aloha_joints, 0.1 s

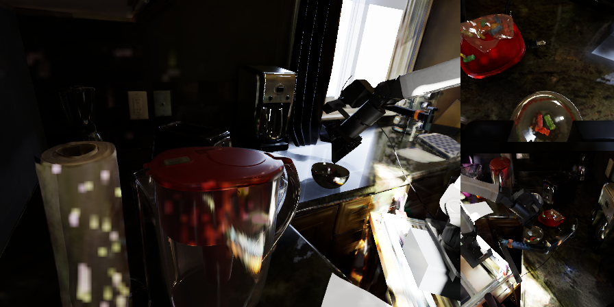R joints -38 81 56 -30 -7 -12, 268 -193 109, 53 -25 -81, -40 -92 2, 16. Camera 341 606 398, 32 -88 -36, -93 -35 4
[-0.661, 1.414, 0.975, -0.523, -0.129, -0.215, 0.22]

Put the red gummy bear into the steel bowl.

done
